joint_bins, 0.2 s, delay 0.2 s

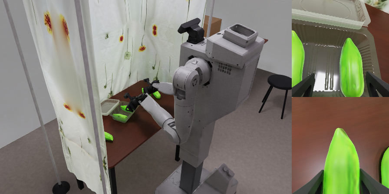R joints -6 -9 18 89 -40 -38 -45, 634 -176 76, 67 -20 -72, -28 -96 0, 49. L joints -2 -1 -17 -95 36 31 -41, 591 87 88, 74 7 -67, 29 -93 23, 72. Torso joints -228. Base. Head 0 60. Camera -635 1220 1317, 56 -61 -56, -74 -68 0

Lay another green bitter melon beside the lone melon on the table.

128 129 128 128 127 128 128 84 129 127 127 129 130 127 125 204 128 128 128 128 128 128
